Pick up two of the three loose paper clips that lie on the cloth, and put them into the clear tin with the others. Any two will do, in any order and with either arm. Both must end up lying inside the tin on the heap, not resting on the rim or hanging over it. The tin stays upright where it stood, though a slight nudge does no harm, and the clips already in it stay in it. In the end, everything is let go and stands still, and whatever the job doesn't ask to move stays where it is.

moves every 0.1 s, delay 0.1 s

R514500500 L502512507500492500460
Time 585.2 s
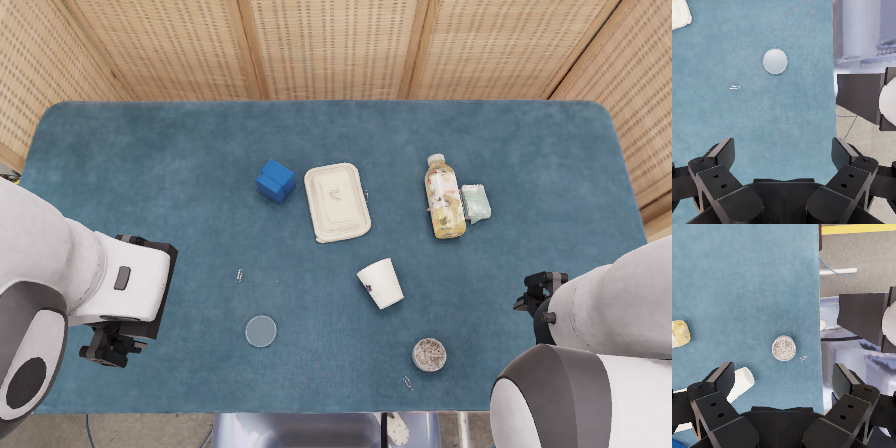C569 R561643264499600499492499400085e552557147 L439641274499600500490500401085e428557156

R528500500 L504523513500484500460
R538500500 L505529516500484500460
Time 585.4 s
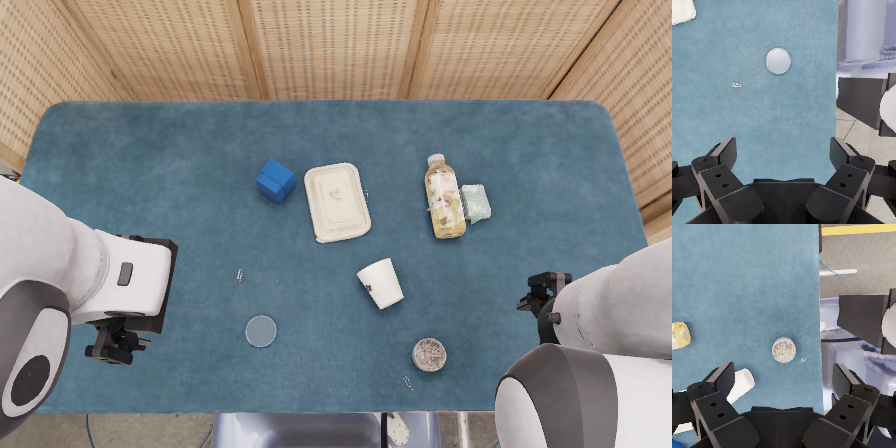C569 R564643264499600499492499400085e552557147 L439643275500600500499500400077e428556158

R536500501 L504523514500487500460
R531500502 L503516511500489500469
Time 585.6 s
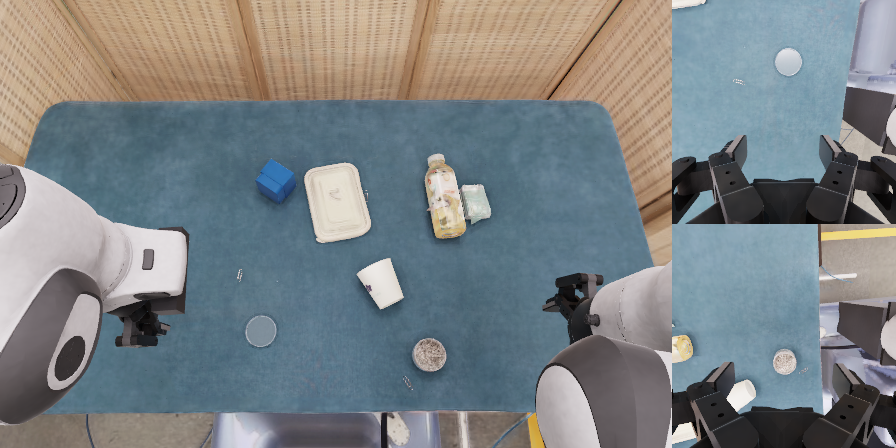C569 R572643264499600499492499400085e552556148 L440649278499600499510499400060e430554163

R532500501 L503518510500488500478
R534500501 L504521512500487500487
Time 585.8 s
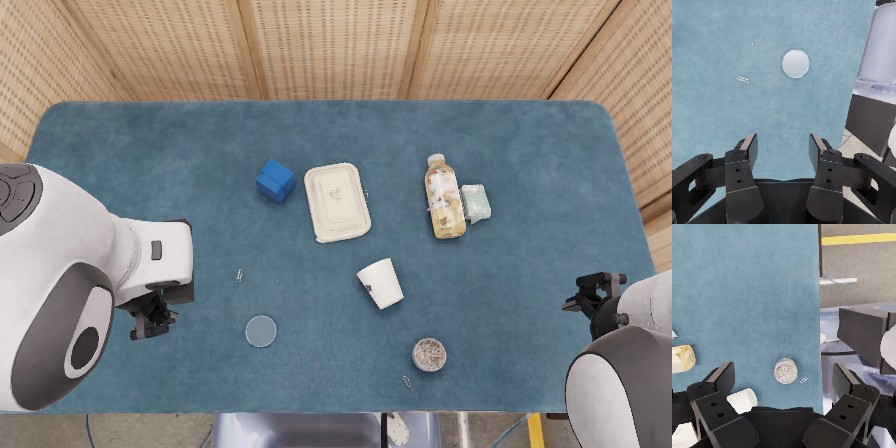C569 R578643264499600499492499400085e552556150 L440652280499600499518499402042e431553167

R533500501 L504519511500488500500
R518500501 L504522513500486500500
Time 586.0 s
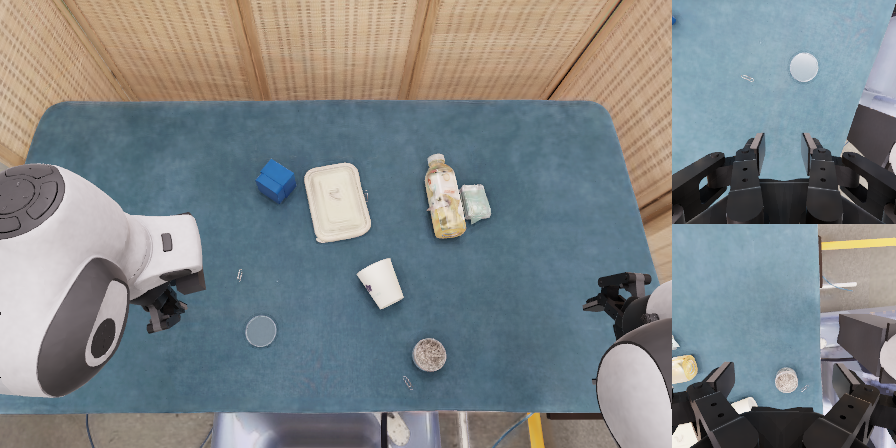C569 R585643264499600499492499400085e553555152 L441657282499600499528499404033e432552171

R504500501 L504525515501483500500
R498500500 L505530516500482500500
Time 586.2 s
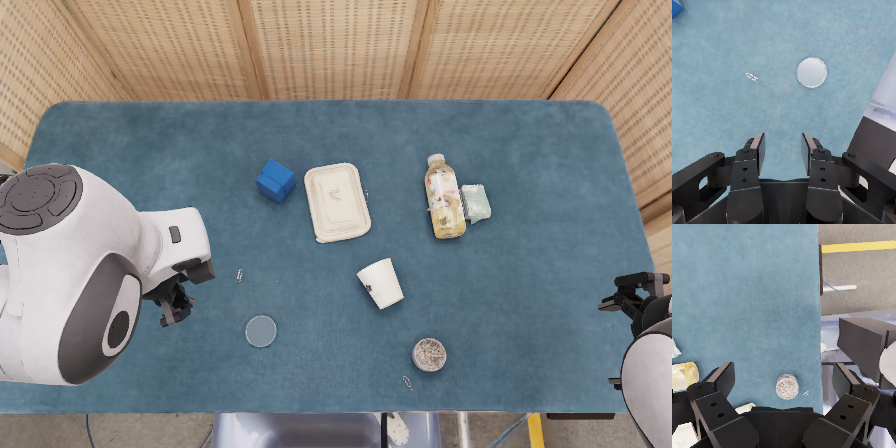C569 R588643264499600499492499400085e553554153 L442661285500600499539500408033e433550176

L505530516500482500500
L505528516500482500500
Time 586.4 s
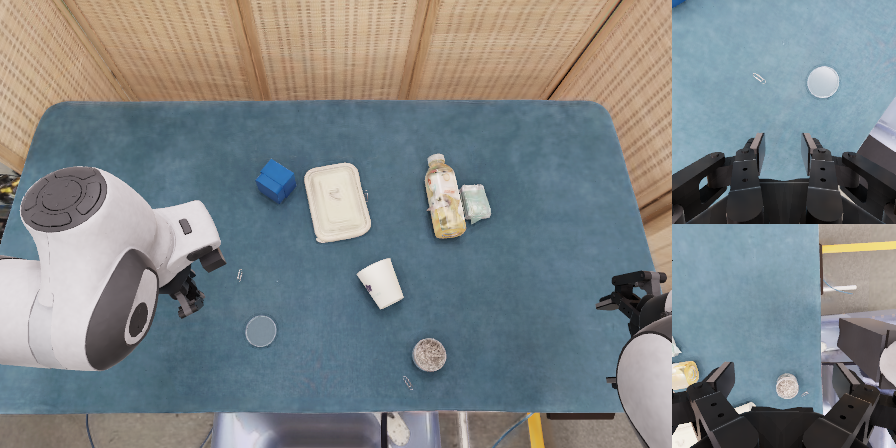C569 R588643264499600499492499400085e553554153 L443668288500600499551500414033e434549183

L504528516501483500500
L504530514500483500500
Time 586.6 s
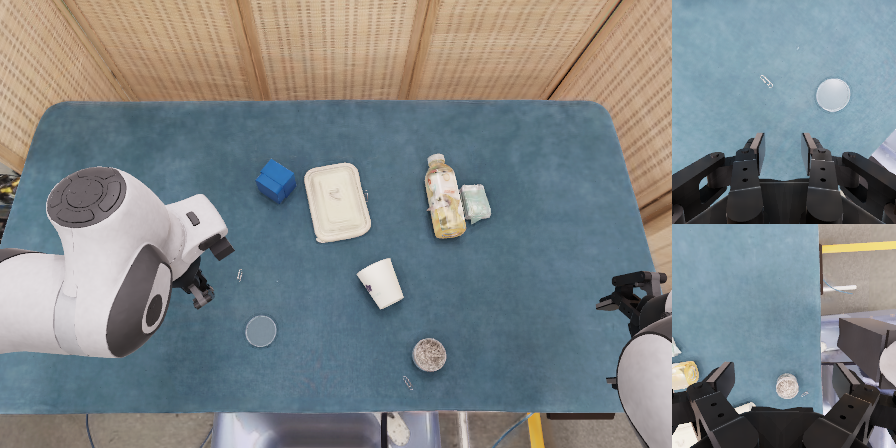C569 R588643264499600499492499400085e553554153 L444675292500600499565500424033e434549193

L504530514500482500500
L504530514500482500500
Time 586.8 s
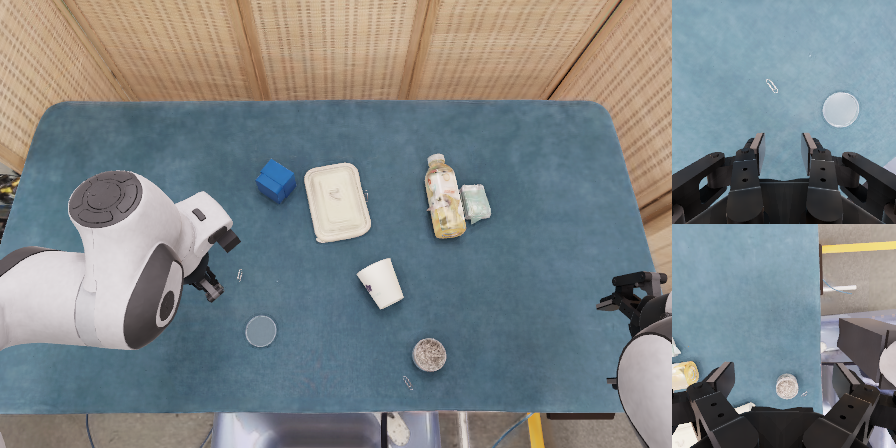C569 R588643264499600499492499400085e553554153 L445682294500600499575499434033e434549200

L503529514500482501500
L503530513500482501500
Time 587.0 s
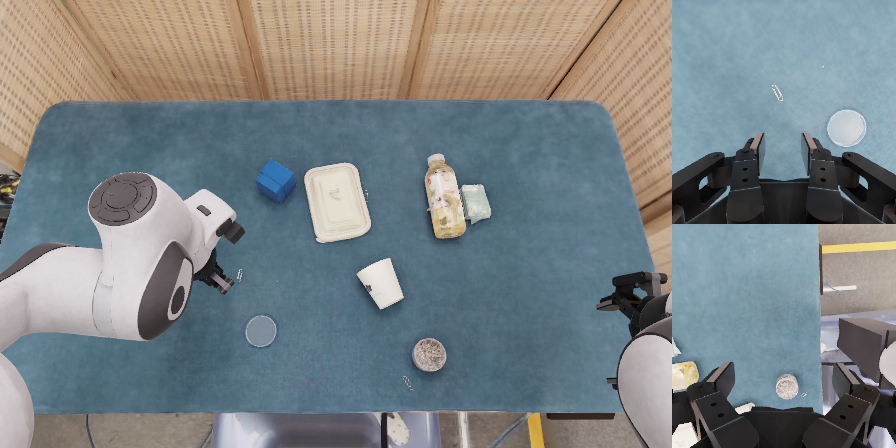C569 R588643264499600499492499400085e553554153 L445686296500600499581499442033e434550206

L503530513500482500500
L503529510501484500500
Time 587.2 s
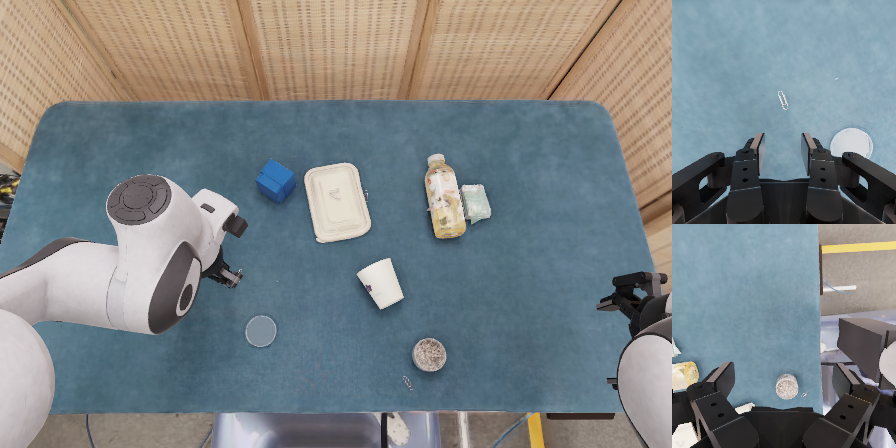C569 R588643264499600499492499400085e553554153 L446693299500600499589500454033e433552214

L501524507501487500500
L501518506500489501500
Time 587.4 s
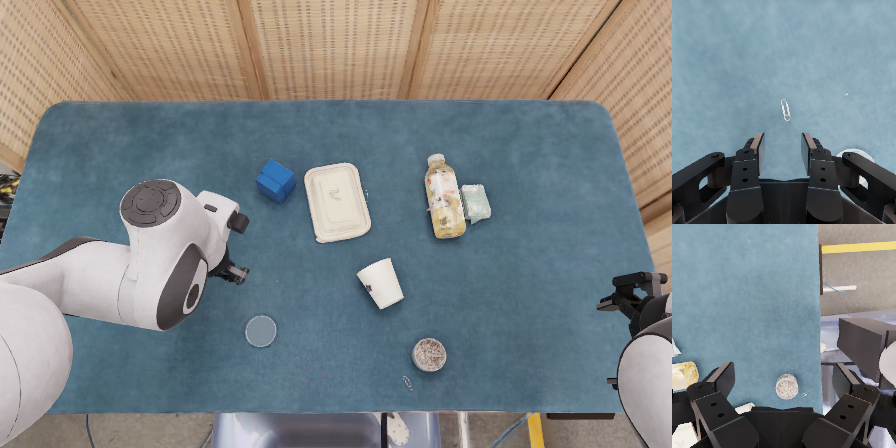C569 R588643264499600499492499400085e553554153 L447698300500600500593500464033e432554220

L500510504500494500500
L500509504500496500500
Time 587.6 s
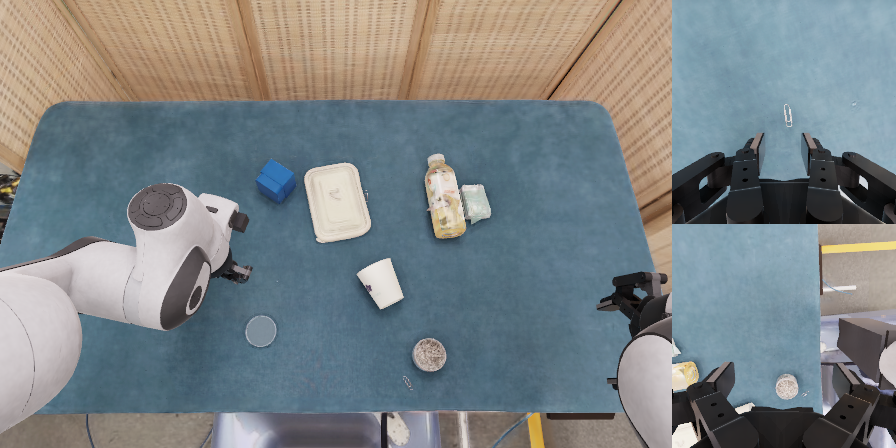C569 R588643264499600499492499400085e553554153 L447702301500600500595500470033e432555223

L499510502500494500500
L500511501500494500500
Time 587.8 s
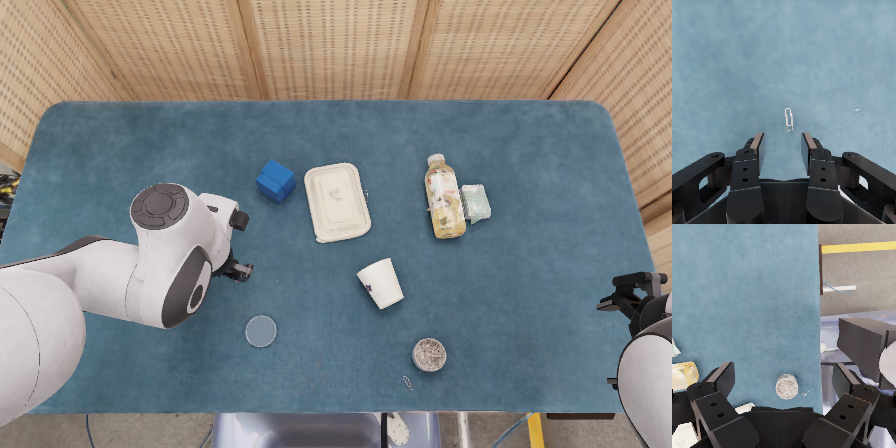C569 R588643264499600499492499400085e553554153 L447703301500600500596500474033e432556225

L501509502500496500500
L500507502500496500500
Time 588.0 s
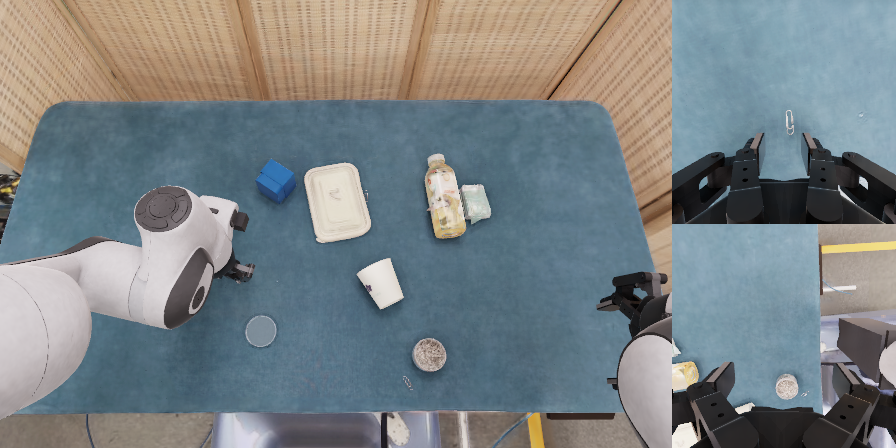C569 R588643264499600499492499400085e553554153 L447706302500600500598500478033e432557228

L500508502500496501500
L501509502500496500500
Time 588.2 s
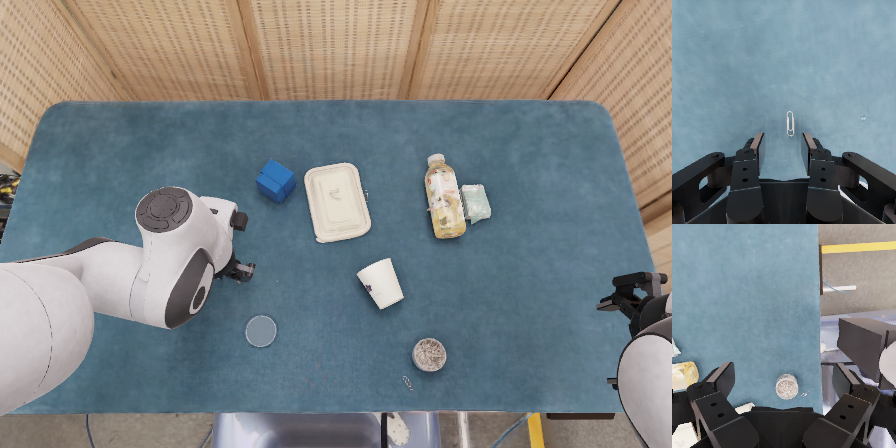C569 R588643264499600499492499400085e553554153 L447707302500600499598500481033e432558229

L501508501500496500500
L499504502
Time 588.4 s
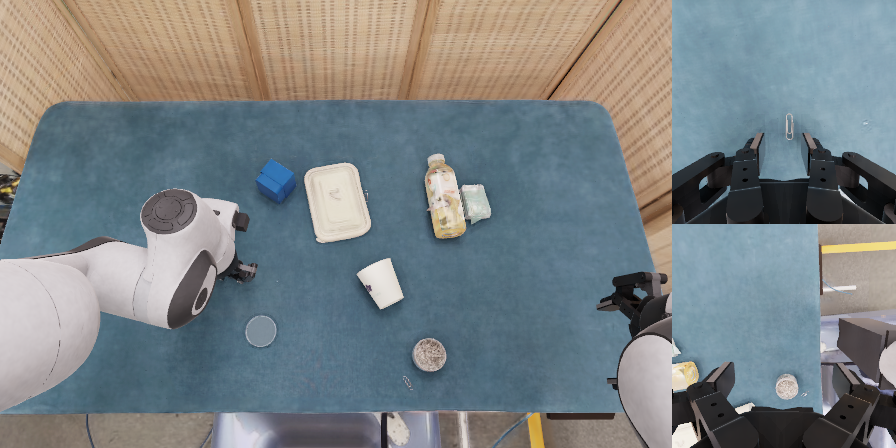C569 R588643264499600499492499400085e553554153 L447708302500600499599500483033e432558230

hold
hold
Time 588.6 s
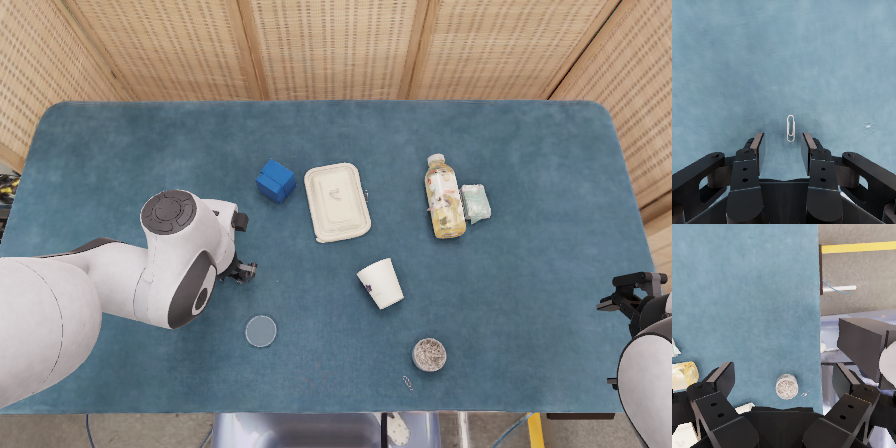C569 R588643264499600499492499400085e553554153 L447709302500600499599500484033e432559231

hold
hold
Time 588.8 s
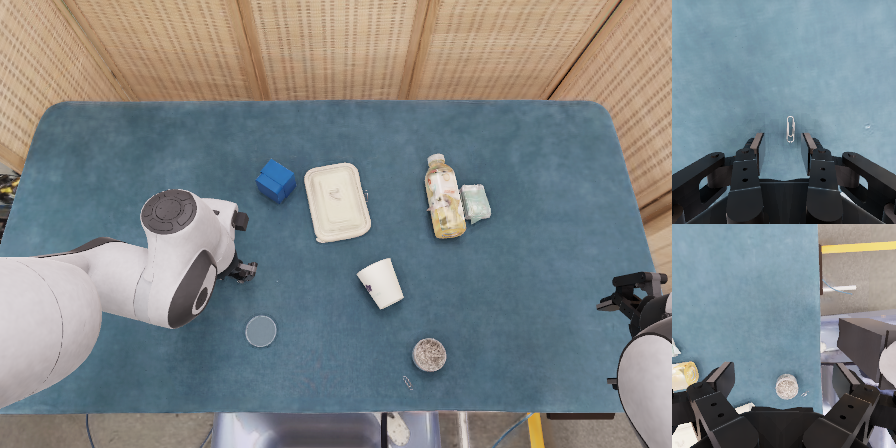C569 R588643264499600499492499400085e553554153 L447709302500600500599500484033e432559231

L502502501
L504503503
L504503503
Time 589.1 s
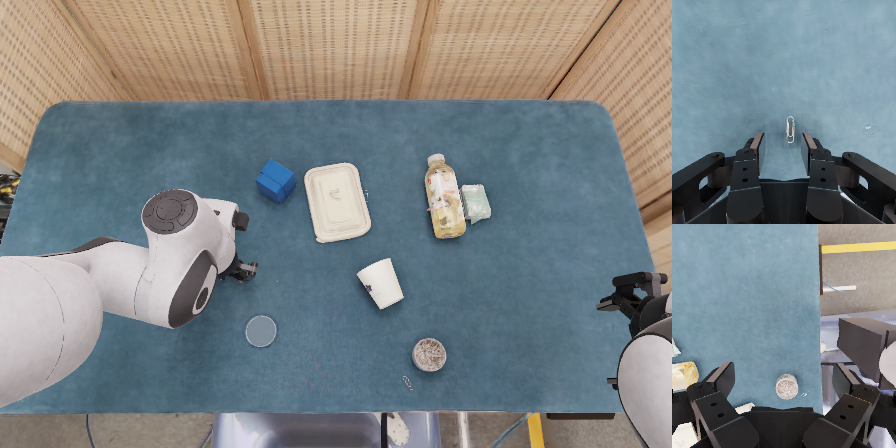C569 R588643264499600499492499400085e553554153 L447709302500600499599500484033e432559231

L503504503
L503504502500499500500
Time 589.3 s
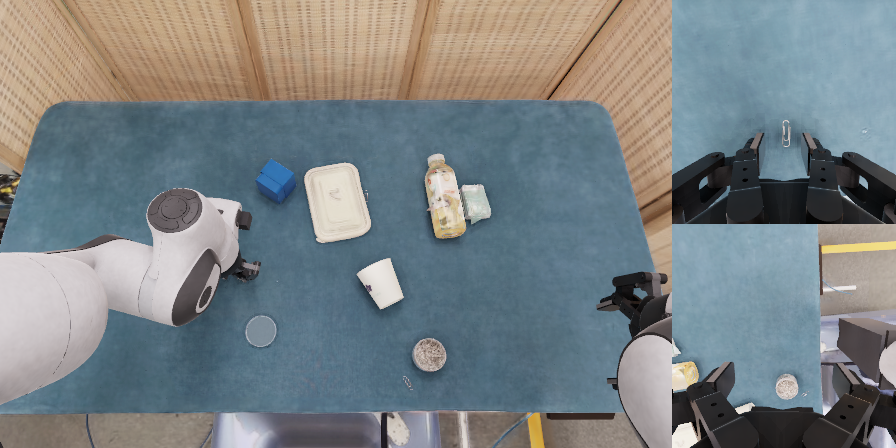C569 R588643264499600499492499400085e553554153 L448710303500600499599500484033e432560232

L503505502
L501504501
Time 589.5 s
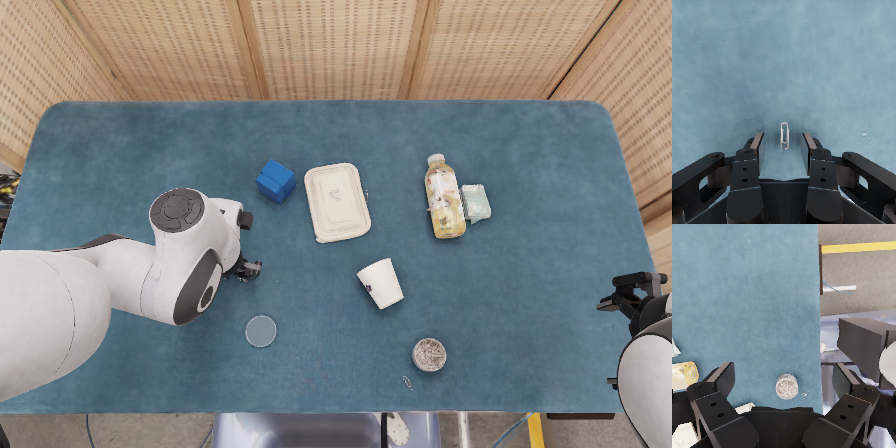C569 R588643264499600499492499400085e553554153 L449711303500600499599500485033e432560233

L499503501
L499503501
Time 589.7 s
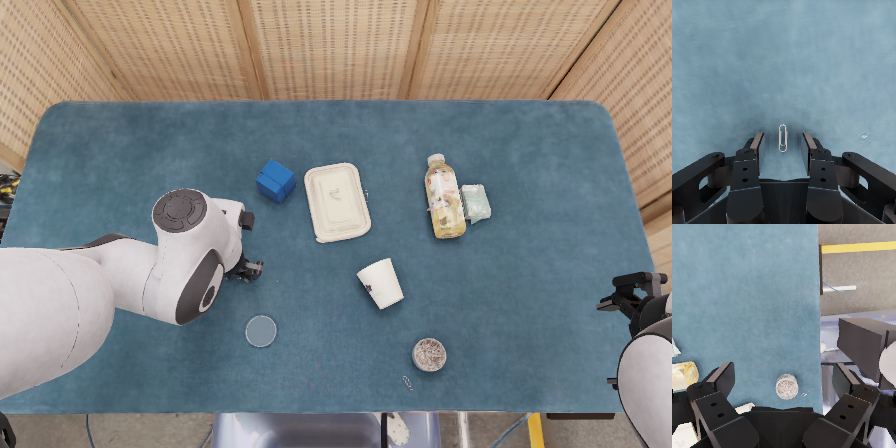C569 R588643264499600499492499400085e553554153 L449711303500600499599500485033e432560234

L500503500
L500503500
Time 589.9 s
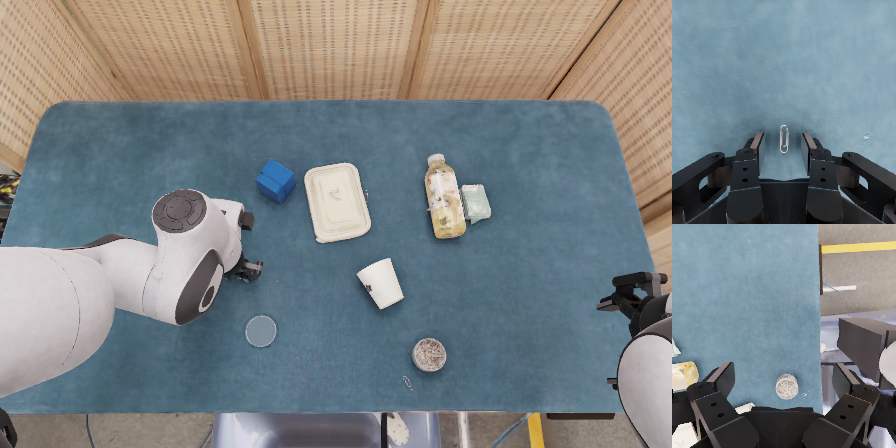C569 R588643264499600499492499400085e553554153 L449712303500600499599500485033e432561234

L500503501
L500503501
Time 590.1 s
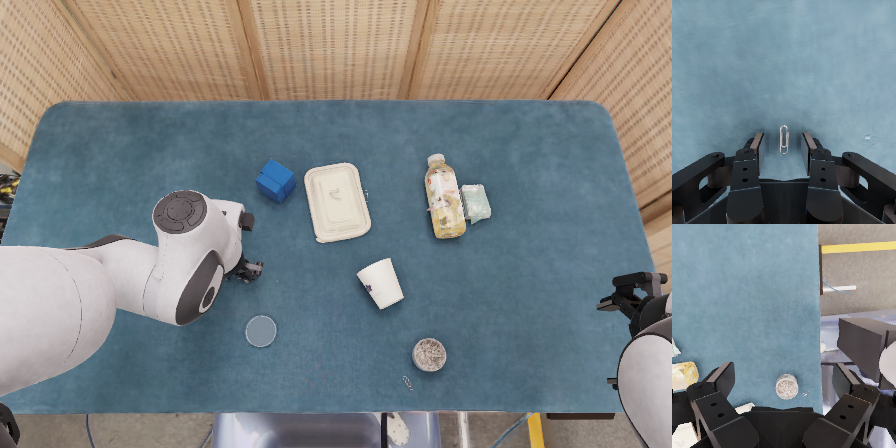C569 R588643264499600499492499400085e553554153 L449713303500600499599500485033e432561235

L500503501
L500500500
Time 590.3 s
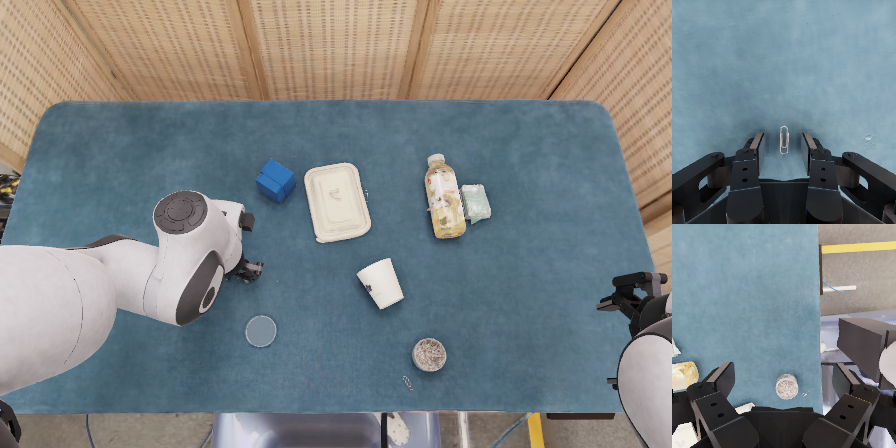C569 R588643264499600499492499400085e553554153 L449713303500600499599500485033e432561235

hold
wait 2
L500501500500500500467
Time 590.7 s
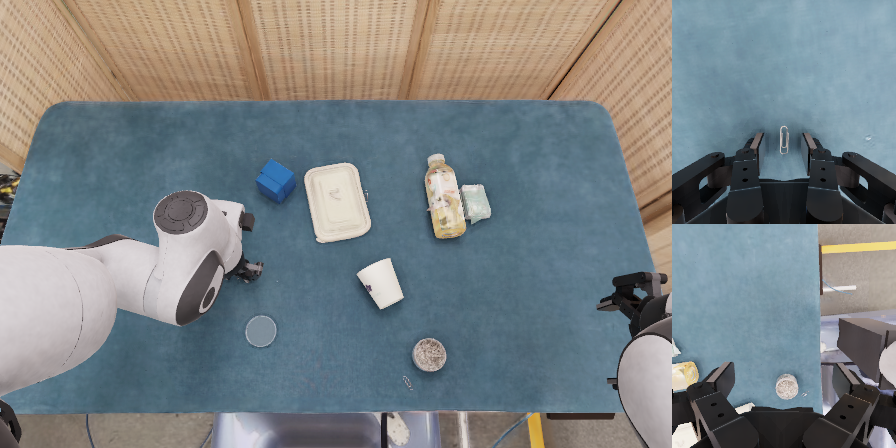C569 R588643264499600499492499400085e553554153 L449713303500600499599500485033e432561235

L500502500500500500467
L501502500500500500470
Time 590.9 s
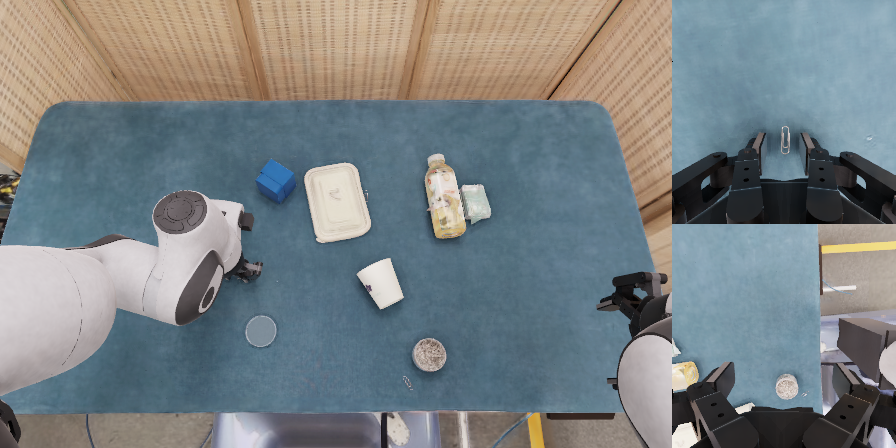C569 R588643264499600499492499400085e553554153 L447712303499600499599501486021e432561235

L505503499500500499479
L507502498500501499487
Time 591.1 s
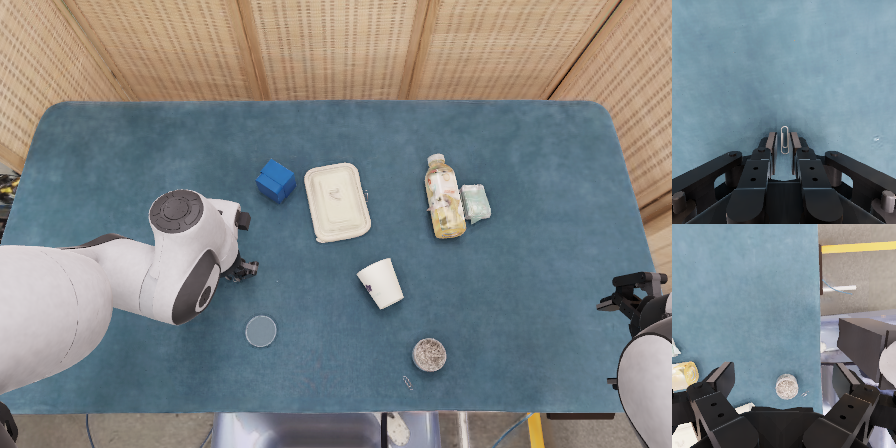C569 R588643264499600499492499400085e553554153 L447712304499600499599501486009e432561235

L507501498500501499494
L506501498500500499494
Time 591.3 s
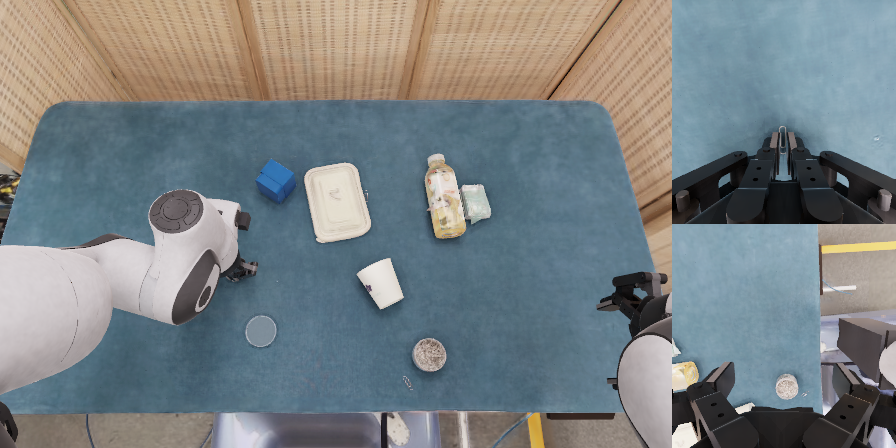C569 R588643264499600499492499400085e553554153 L448712304499600499599501485006e432561235

L500501499500499500494
hold
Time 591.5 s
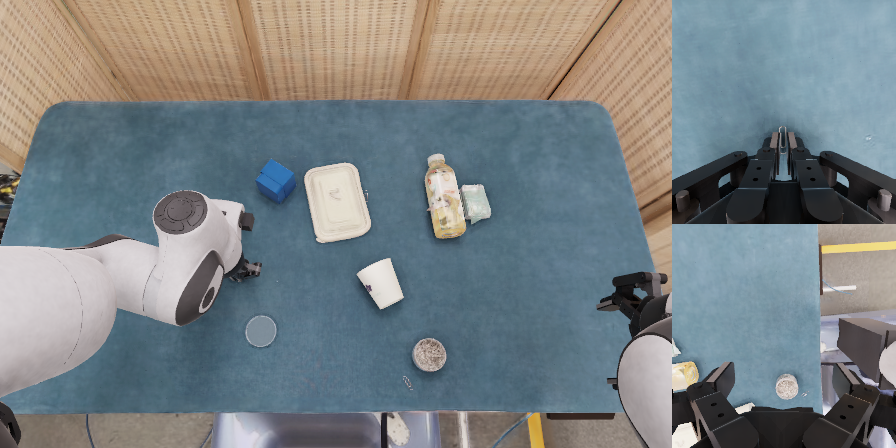C569 R588643264499600499492499400085e553554153 L449712303500600499599500485006e433561235

hold
L499495499
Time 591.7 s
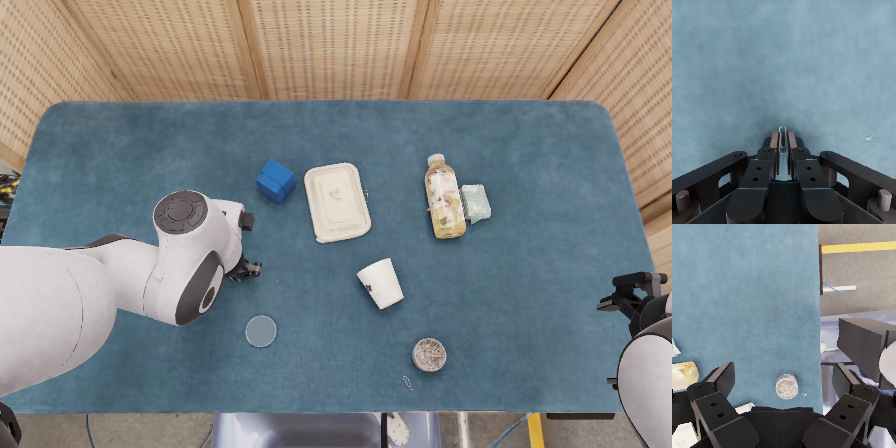C569 R588643264499600499492499400085e553554153 L449712303500600499599500485006e433561234

L499489499
L514477492
L530469486499499499494
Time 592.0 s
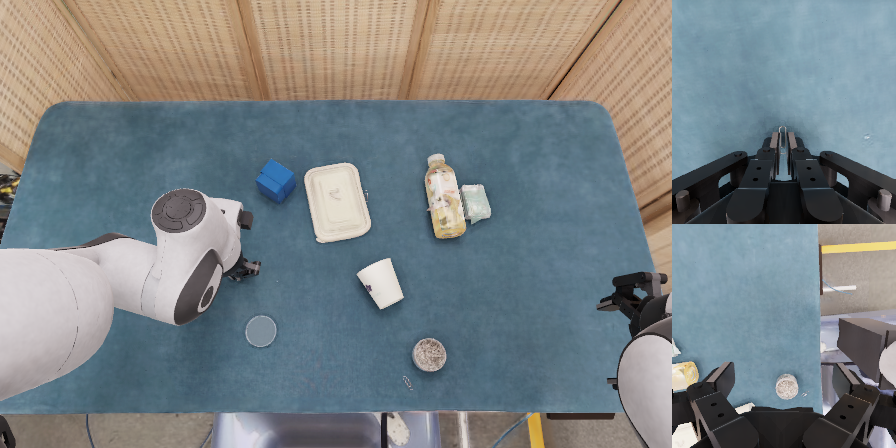C569 R588643264499600499492499400085e553554153 L450708303499600500599501486006e433559230

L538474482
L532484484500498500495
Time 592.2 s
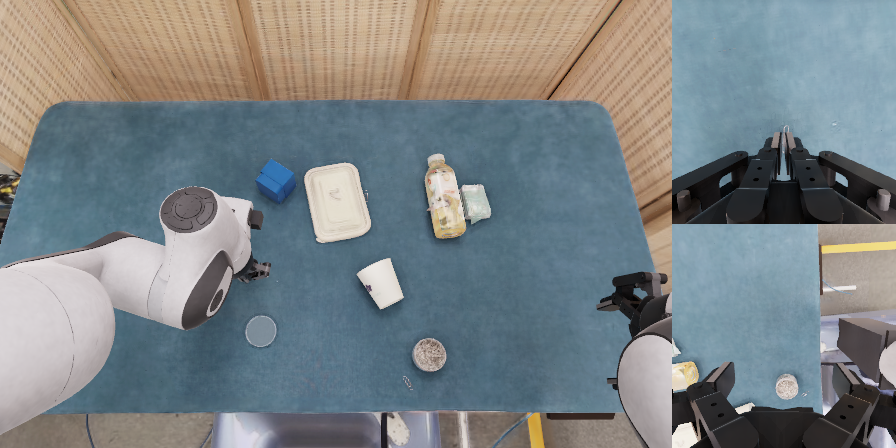C569 R588643264499600499492499400085e553554153 L457703300500600499599500486003e435556226

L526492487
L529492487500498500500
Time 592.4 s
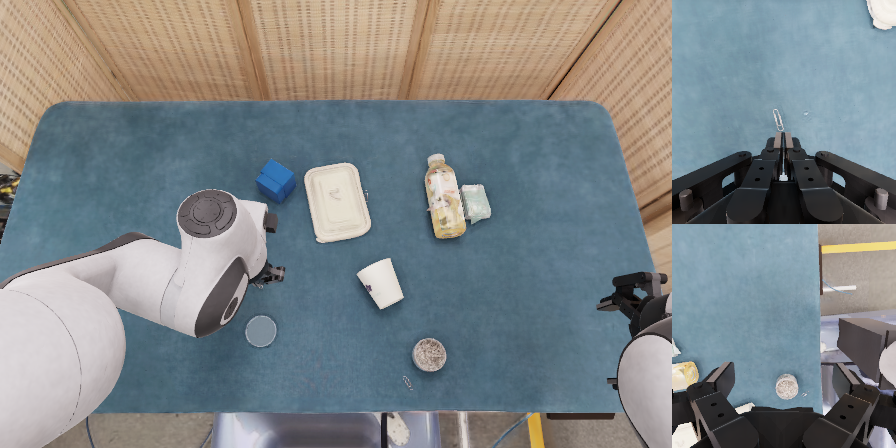C569 R588643264499600499492499400085e553554153 L464701297500600499599500488001e437555222

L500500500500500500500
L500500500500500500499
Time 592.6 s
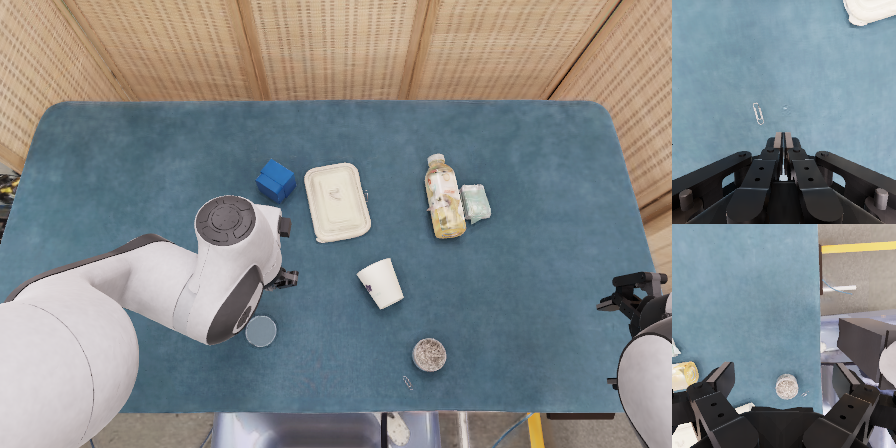C569 R588643264499600499492499400085e553554153 L468699295500600499599500488001e438554221

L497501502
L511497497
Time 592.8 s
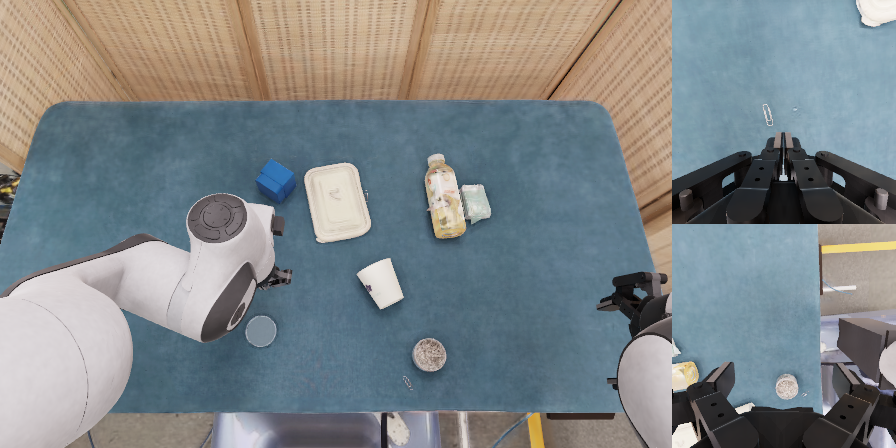C569 R588643264499600499492499400085e553554153 L466700296500600499599500489001e437555221

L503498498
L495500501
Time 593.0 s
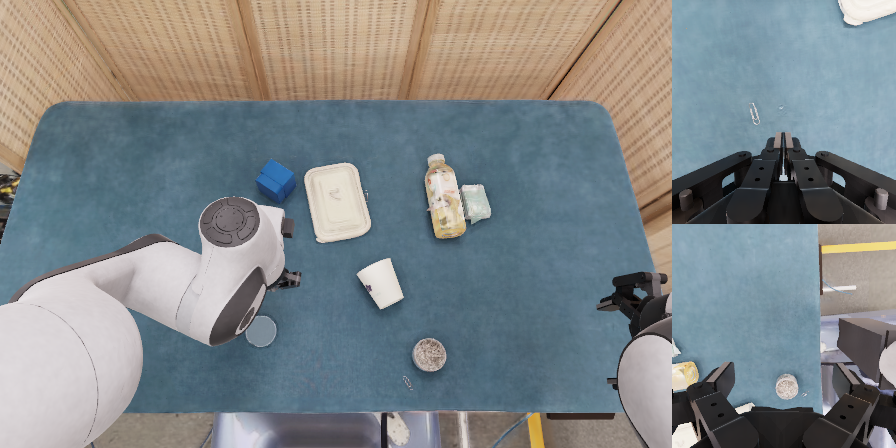C569 R588643264499600499492499400085e553554153 L468699296500600500599500489001e438554221

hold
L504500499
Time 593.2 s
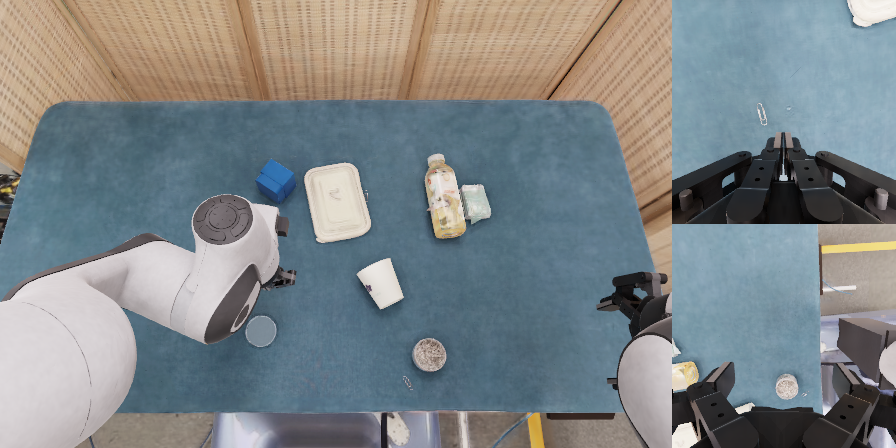C569 R588643264499600499492499400085e553554153 L467699296500600500599500488001e438554221

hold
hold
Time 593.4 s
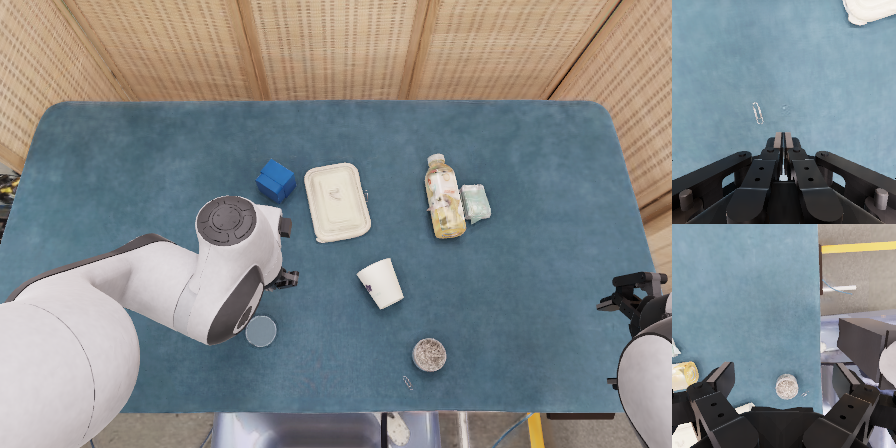C569 R588643264499600499492499400085e553554153 L468699296500600500599500488001e438554221

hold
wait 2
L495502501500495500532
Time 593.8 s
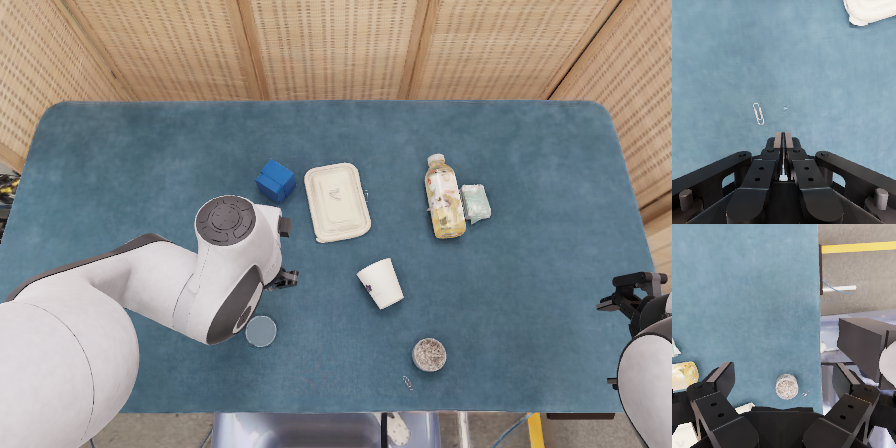C569 R588643264499600499492499400085e553554153 L468699296500600500599500489001e438554221

L489504503500490500532
L488510503500490500529
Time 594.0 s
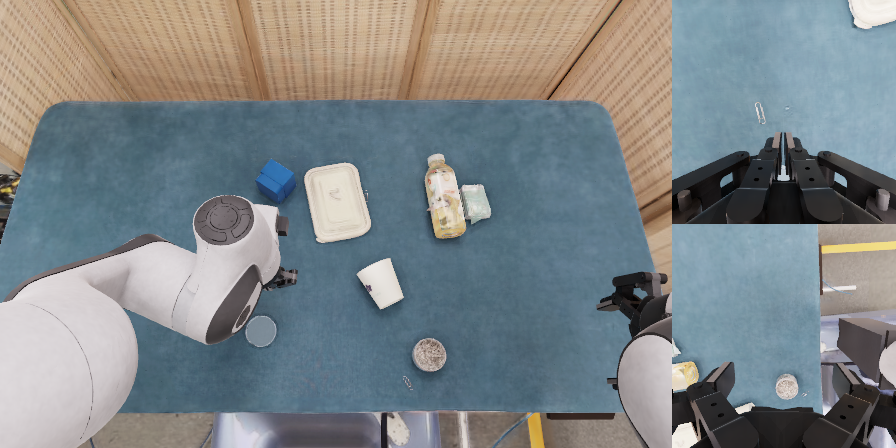C569 R588643264499600499492499400085e553554153 L466700296500600500600500494008e438555221

L492513502500492500521
L495512502500494500512
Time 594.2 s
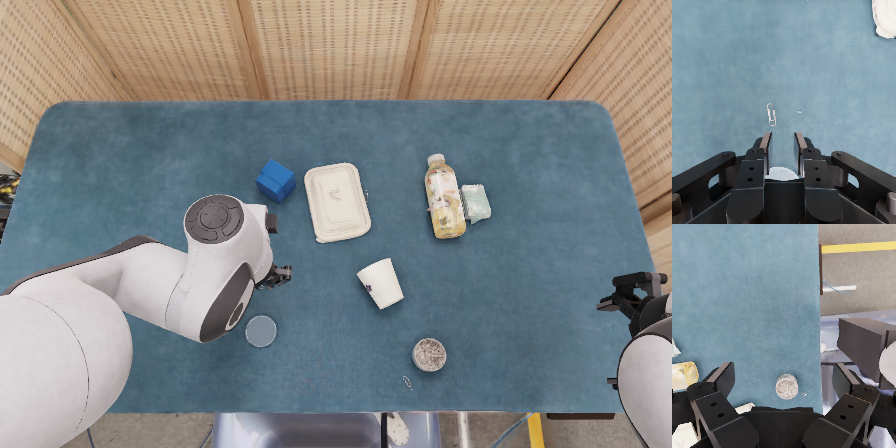C569 R588643264499600499492499400085e553554153 L464703296500600499600500502029e437555223

L497506502500496500500
L498504502500497501500
